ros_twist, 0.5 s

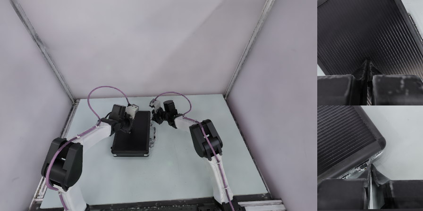R 539 -9 33, 50 72 -48, 82 -57 0, 0. L 440 123 84, 56 -36 -75, -54 -84 -1, 0. Camera -79 -14 869, 66 -3 -75, -5 -100 0

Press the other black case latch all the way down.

right_twist: {linear: {x: -0.100, y: -0.069, z: 0.076}, angular: {x: 0.01, y: 0.00, z: 0.01}}
right_gripper: {position: 0.000}
left_twist: {linear: {x: 0.000, y: 0.002, z: 0.000}, angular: {x: 0.00, y: 0.00, z: 0.00}}
left_gripper: {position: 0.000}
